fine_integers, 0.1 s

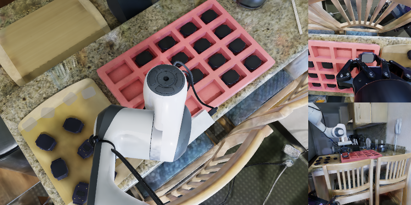R 526 -65 67, 2 -1 -100, -63 78 -2, 61. Camera 308 -38 848, 35 0 -94, 0 -100 0
52590,-6471,6719,-10408,29515,-250,6107

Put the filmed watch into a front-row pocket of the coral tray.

53174,-7003,6552,-9955,29803,62,5050
